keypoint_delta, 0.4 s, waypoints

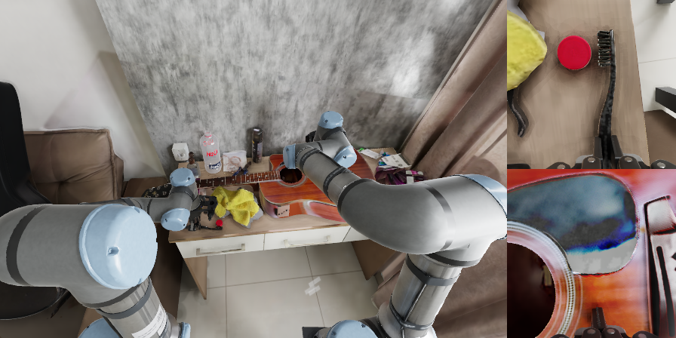R 257 790 702, -1 100 9, 100 1 2, 0. L -229 909 521, 1 100 -1, -2 -1 -100, 11. Camera 930, 0 73 68, 100 0 0

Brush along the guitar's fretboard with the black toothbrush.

R500485500458500498542500500 L500504501499499477500500522
